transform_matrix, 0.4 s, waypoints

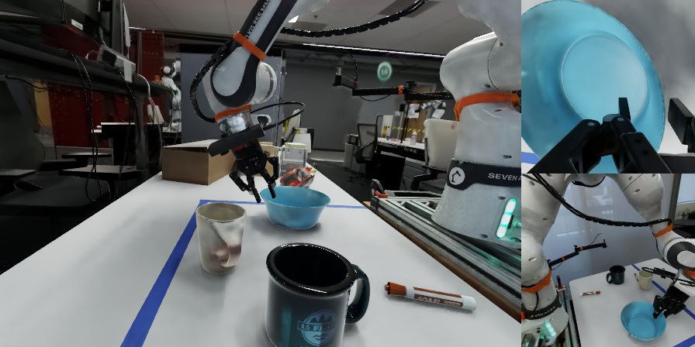R 424 -166 57, -41 12 -90, 87 -25 -43, 40. Camera 500 466 258, -9 -97 -22, -100 8 6
matrix: 0.278 0.866 -0.415 0.424 0.960 -0.249 0.124 -0.166 0.004 -0.433 -0.902 0.057; gripper: 0.040

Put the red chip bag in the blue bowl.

matrix: 0.300 0.864 -0.405 0.437 0.953 -0.248 0.176 -0.170 0.052 -0.438 -0.897 0.114
